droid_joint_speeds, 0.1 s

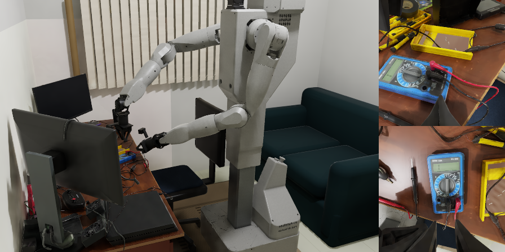R joints -72 -29 111 57 -106 -54 -12, 680 -195 137, 3 1 -100, 38 -92 0, 20. L joints 16 -1 -38 -54 3 5 14, 606 -180 68, 59 -67 -46, -75 -66 0, 0. Torso joints -146. Base. Camera 959 1634 876, -33 -88 -34, -94 35 0

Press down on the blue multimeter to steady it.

[0.11, 0.09, 0.00, -0.27, 0.20, 0.00, 0.20, 0.79, 0.07, -0.07, 0.00, 0.21, 0.00, -0.10, 0.00, 1.00, 0.000, 0.000, 0.000, 0.00]
